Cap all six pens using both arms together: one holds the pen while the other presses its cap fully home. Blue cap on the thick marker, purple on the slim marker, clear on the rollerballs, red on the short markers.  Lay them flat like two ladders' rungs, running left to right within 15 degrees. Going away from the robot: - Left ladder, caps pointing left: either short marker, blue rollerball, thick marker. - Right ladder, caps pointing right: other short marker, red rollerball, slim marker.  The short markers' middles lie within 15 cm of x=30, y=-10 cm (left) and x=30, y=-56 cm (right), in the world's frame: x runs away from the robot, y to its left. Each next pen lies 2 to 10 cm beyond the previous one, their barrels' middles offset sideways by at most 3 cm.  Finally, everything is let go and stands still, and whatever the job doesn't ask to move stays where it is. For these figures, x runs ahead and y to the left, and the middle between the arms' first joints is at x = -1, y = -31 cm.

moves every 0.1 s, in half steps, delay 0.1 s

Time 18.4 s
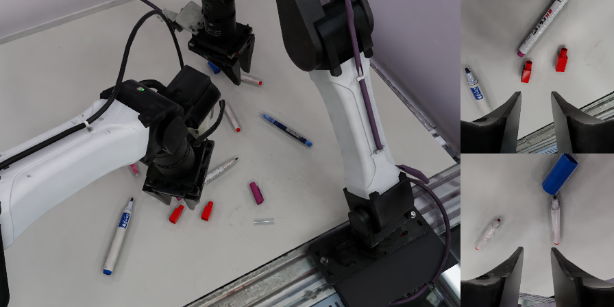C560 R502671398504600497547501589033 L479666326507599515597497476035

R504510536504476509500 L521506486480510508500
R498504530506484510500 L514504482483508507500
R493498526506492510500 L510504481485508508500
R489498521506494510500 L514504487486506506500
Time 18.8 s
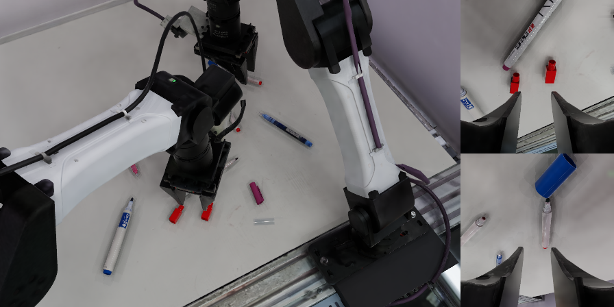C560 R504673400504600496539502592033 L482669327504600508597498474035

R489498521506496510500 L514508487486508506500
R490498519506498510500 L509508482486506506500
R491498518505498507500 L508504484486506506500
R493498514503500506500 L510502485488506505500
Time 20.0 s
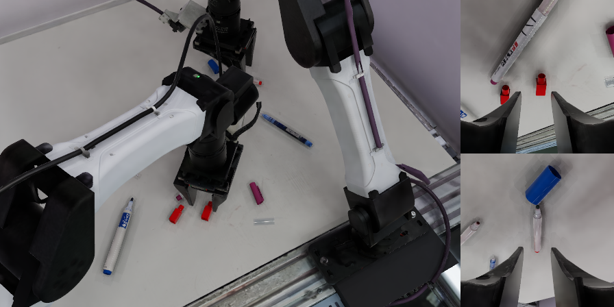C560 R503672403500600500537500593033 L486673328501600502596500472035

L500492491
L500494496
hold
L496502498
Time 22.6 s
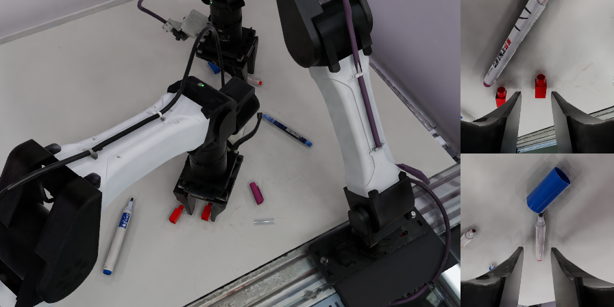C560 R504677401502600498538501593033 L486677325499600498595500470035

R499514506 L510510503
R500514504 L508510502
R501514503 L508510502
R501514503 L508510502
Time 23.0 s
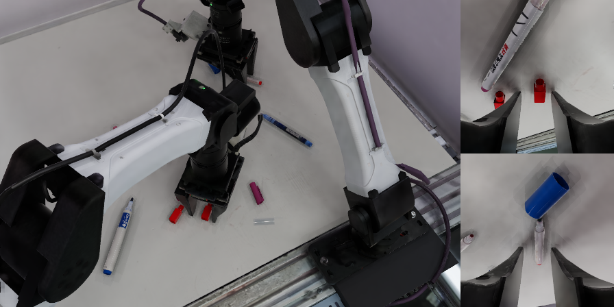C560 R504678402501600498538501592033 L486678325500600498595500470035

R501512503 L508506502
R500508504 L508504502
R500506504 L508502502
R500504504 L508500502
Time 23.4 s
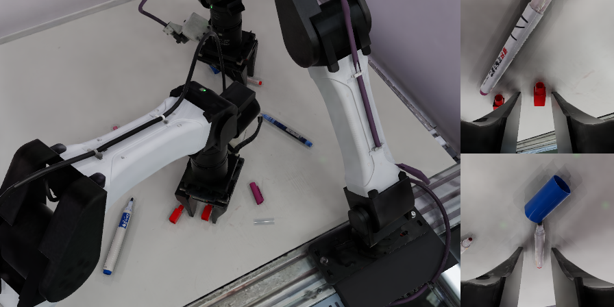C560 R504679402501600498538501592033 L486679325500600499595500470035

R501504503 L506500501
R501504503 L506500501
R501504503
R501504503
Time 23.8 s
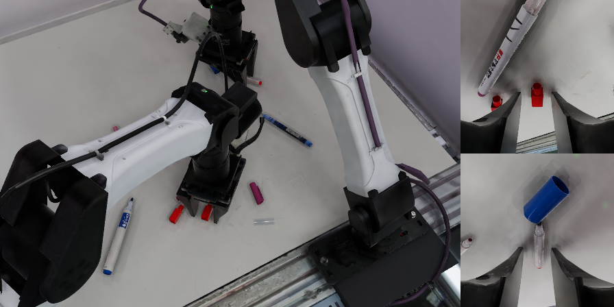C560 R504679402501600498539501592033 L487679325500600499595500469035

R501504503
R501504503502500501468 L501500503501500498465
R501504503502500501468 L501500503501500498465
R500504500500500500478 L499500502500500500478
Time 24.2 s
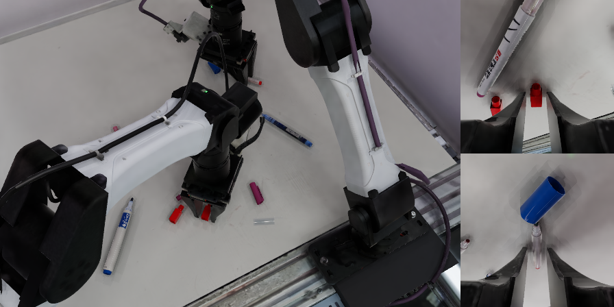C560 R504679403501600500540499592008 L487679325501600499595499468012

R497504492497498501493 L497500501502500501490
R497504492497498501493 L497500501502500501490
R499504493497498501493 L497500501500500500490
R499504493
R499504493
R497504492
R497504492
R497504492
R499504493
R497504492
R497504492
R497504492 L497470501
R497504492 L497440501
R499504493 L497410501
R499504493 L500408504
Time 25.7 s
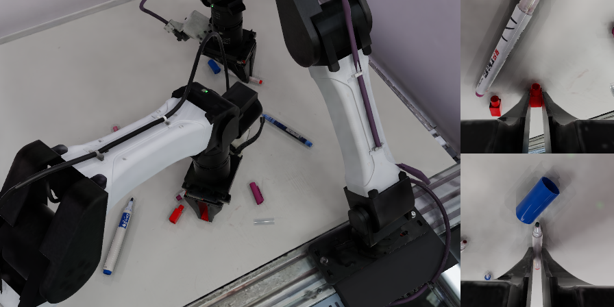C560 R504679403501600500540499592008 L487677325501600498595499468012

R499504493 L495406504507512495490
R499504493 L484414496510524494490
R499504493 L475416496514538491490
R497504492 L471412499520546488490
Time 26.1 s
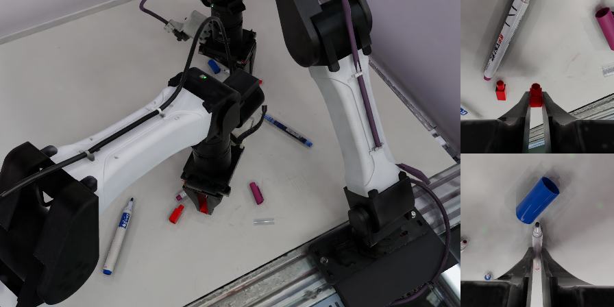C560 R504679403501600500540499592008 L486670325501600499592498461012

R497474492 L474420507524546485490
R497444492 L478434511526544484490
R499418493 L484446517525540486490
R492398476498504508493 L483454520525540486490
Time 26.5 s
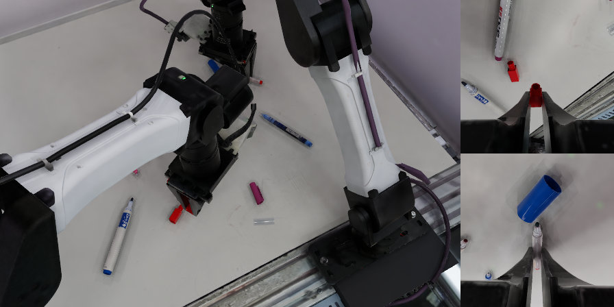C560 R505678402502600498540501592009 L481664322505600504581498441012

R484386462500508518493 L481454524527540487490
R482388448500510522493 L479454523527536487490
R476398429497512528493 L480452526527534487490
R472416415493512530493 L481452528530532486490
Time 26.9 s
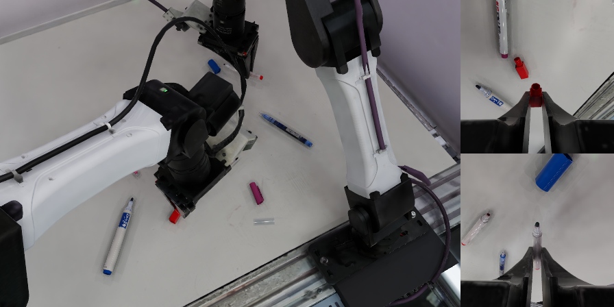C560 R504667397495600497544505590009 L478663322509599510569501427012

R467438404490512533493 L481456528529534488490
R466452426492508528493 L486460527523524490490
R455456431493506530493 L488458528525524491490
R450458431494504533493 L486460527528526490490
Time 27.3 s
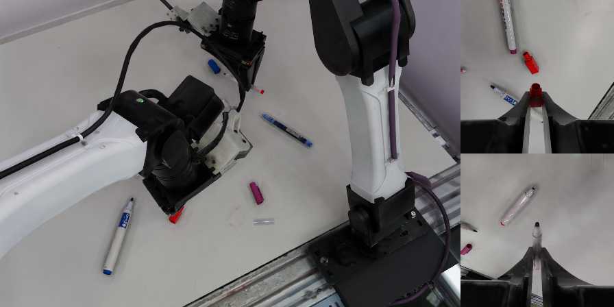C560 R503663384486598489548516586009 L475662323513598515558505419012

R451460416491504534493 L478462520527528492490
R456458434494502529493 L485458524525522491490
R450458436493500530493 L489456530528522490490
R448462435490500531493 L487460529529524492490
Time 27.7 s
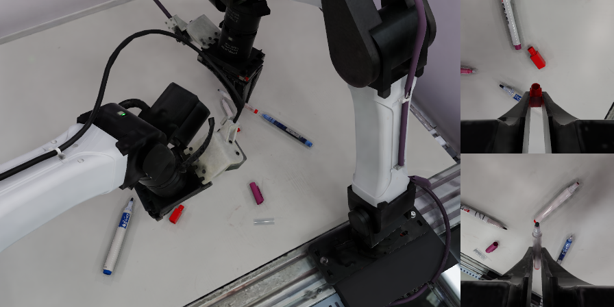C560 R499662373476596483549527583009 L471662323516597520547511412012

R451470413483500532493 L481466524530528495490
R455466431488498528493 L485462524526522493490
R450464431485498528493 L487460529528522494490
R448466430483496527493 L486460531531524493490
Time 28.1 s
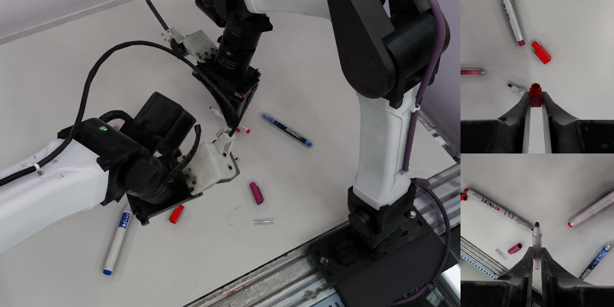C560 R495662362468591475547538580009 L468662323519595525536517408012

R449470412476494528493 L482464527531526496490
R456470429481494524493 L484464526527520496490
R453468430479494523493 L487460529531522496490
R449468428477492522493 L486462531533524497490
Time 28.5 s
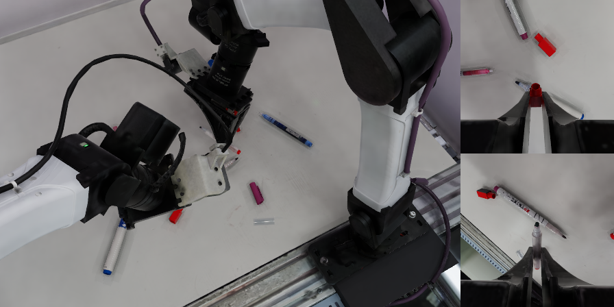C560 R491663352464586464544550575009 L465662323521593530524525406012

R448470414473490522493 L479466527534526500490
R445474403467488519493 L476464528536526501490
R443478402464488517493 L478462534539528503490
R444480412463490515493 L479464532538526502490
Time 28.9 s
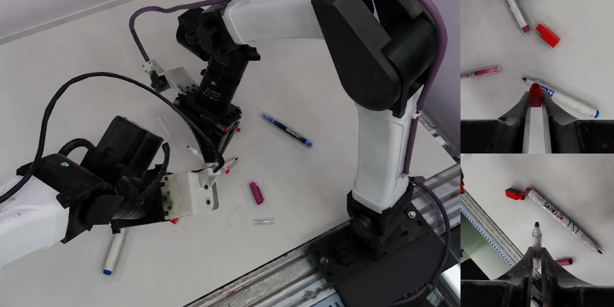C560 R485662340461578451537562570009 L460663322523590536511534407012

R443486411459490510493 L478464534538528504490
R441490410457490505493 L477462535540528505490
R442486418460490504493 L480462535540526505490
R431480433471488508493 L480464535542526506490
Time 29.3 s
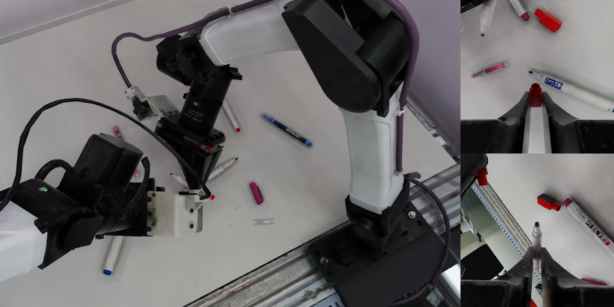C560 R480664327466568435535573559009 L456663322524587543496545411012

R426472452483488511493 L481462535541524508490
R424468465493490514493 L481464535539524507490
R441468476495492513493 L489460535532516503490
R459472483494496511493 L486460536534518504490
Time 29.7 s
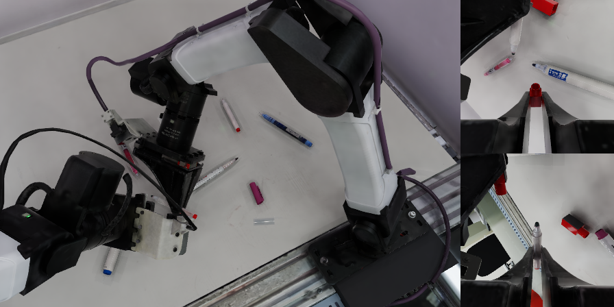C560 R472664321468565430531576557009 L452664323525583550482554418012

R472474492495498509493 L486462536535518507490
R478476495495498509493 L482468531537520508490
R478476495495498509493 L491468534531514505490
R478474495495498509493 L502466539527510500490
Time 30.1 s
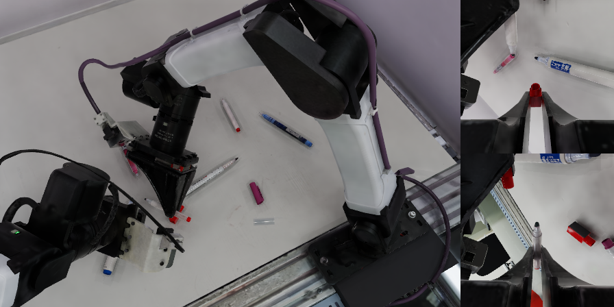C560 R471664320468564430531577556009 L449665324525580554471560425012

R482478495496498507493 L511464544522504496490
R490484493 L511472544516502495490
R500492491 L509482539512500495490
R505496496 L507484533509498496490
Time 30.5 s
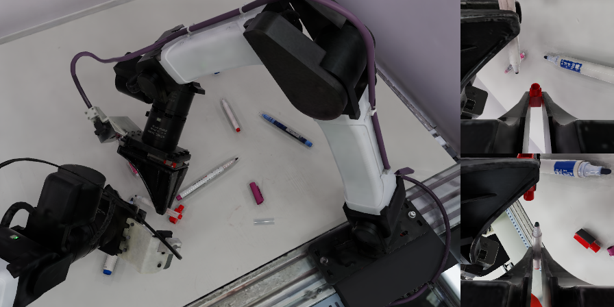C560 R468661320466562429527579556009 L450665326527577558468563429012

R504498497 L507476531510498494490
L507470531513498493490
L508468529513498493490
L506470528510498494490
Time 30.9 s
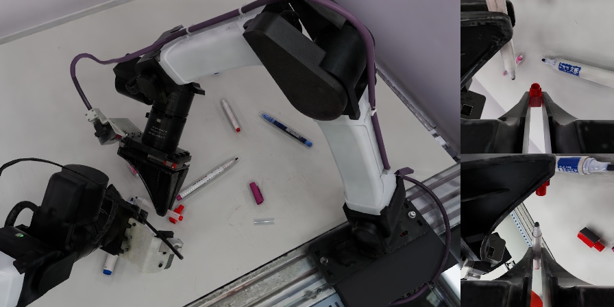C560 R468661320467562428528579555009 L450665327527577558468564430012

L505472525510498494490
L503474524507498495490
L505476521507498495490
L507480517506500497490
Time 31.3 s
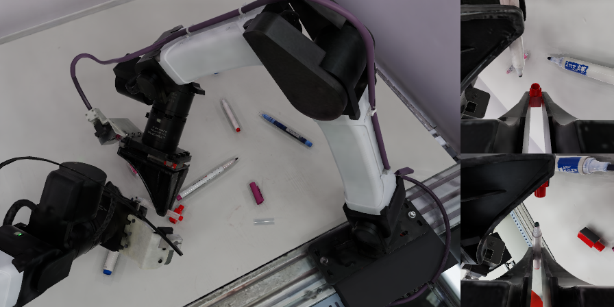C560 R468661320467562428528579555009 L450663329527575560470566431012

L507490508
hold
hold
hold
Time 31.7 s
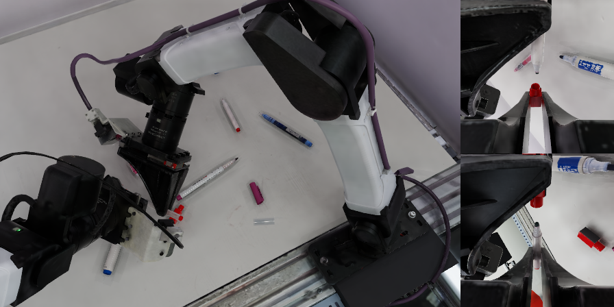C560 R468661320467562428528579555009 L451661330528574562470568433012

hold
L502502496
L502502496
L502504496
L501502498
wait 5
L503504495
L506504492
L505504491
L501504494
L501504494
L498504495
L498504495
L498504495
L498504495
L498504495
L496504495
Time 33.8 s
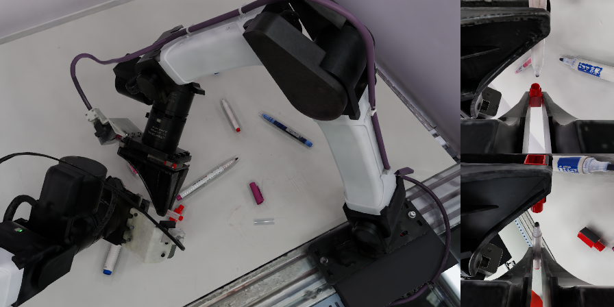C560 R468661320467562429528579555009 L452661330529574561469568433012

L495504497
L495504497
L496504495
L497504496
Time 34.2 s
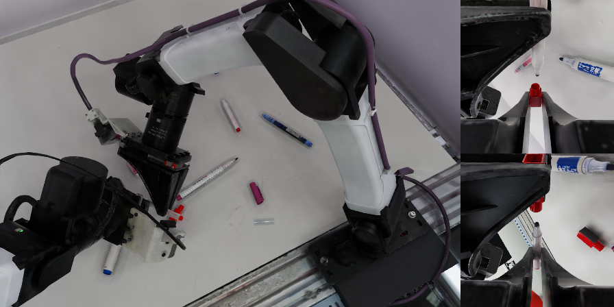C560 R468661320467562429528579555009 L451661330528574562470568433012

L497504496
hold
hold
hold
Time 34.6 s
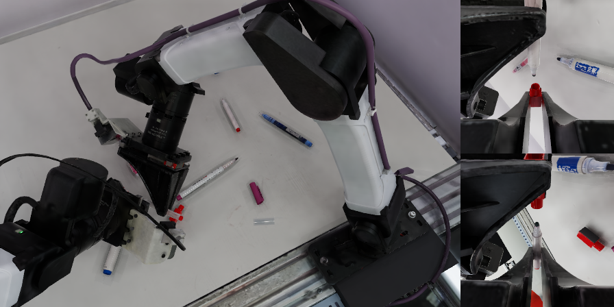C560 R468661320467562429528579555009 L451662330527574561470567432012

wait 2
L505498498500504500490
L511498497
L516498495500508500490
L520498492500508500490
L523498491500508500490
L523498491500510500490
L517498493500508500490
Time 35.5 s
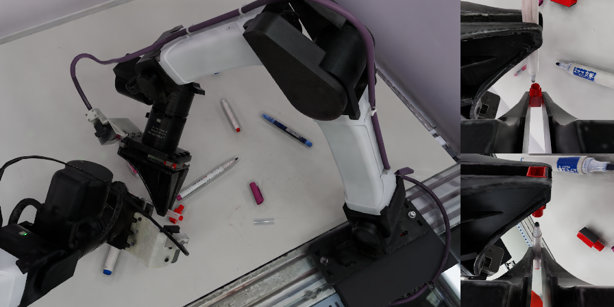C560 R469661319467562428529579555009 L453662329529574561468567433012

L514498494499506497490
L513500493498506499490
L510502494
L507502495
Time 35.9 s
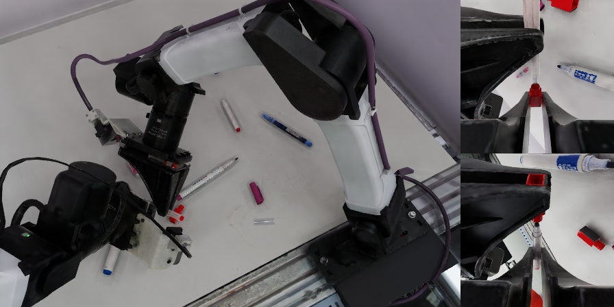C560 R469661319467562429529579555009 L455662329530574561468568434012

L506500497
L506500497
L505500496
L505500496
L502500496
